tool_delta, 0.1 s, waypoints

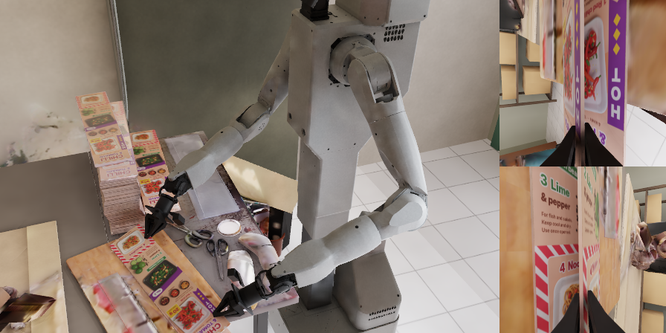R -352 1267 1426, -40 47 -78, -40 -86 -31, 7. L -96 1267 1087, -86 47 -20, 41 86 30, 8. Base. Head 3 57. Camera 1321, 0 56 83, 100 0 0

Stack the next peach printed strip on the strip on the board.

R500487502506500503499 L500511502495500497499 B500500500 E500496
